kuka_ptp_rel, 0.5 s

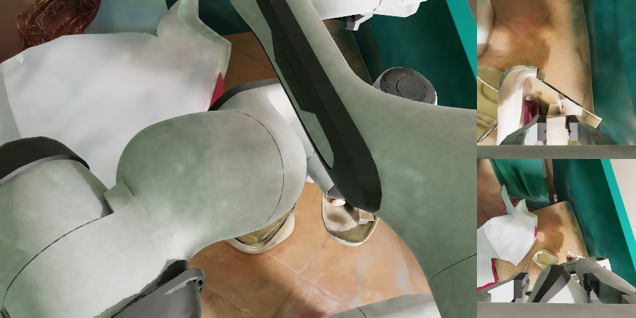R joints 5 -32 -4 -128 -2 96 64, 379 -204 498, 0 0 -100, -30 -95 0, 64. L joints -47 16 -14 -124 4 139 -14, 271 -292 188, -2 0 -100, -8 -100 0, 24. Camera -5 -40 1053, 37 -6 -93, -17 -99 0

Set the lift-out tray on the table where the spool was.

R: GRIP(66.1)
L: PTP_REL {A1 -5.41, A2 7.78, A3 3.75, A4 5.43, A5 0.77, A6 2.38, A7 -23.23}
L: GRIP(11.0)
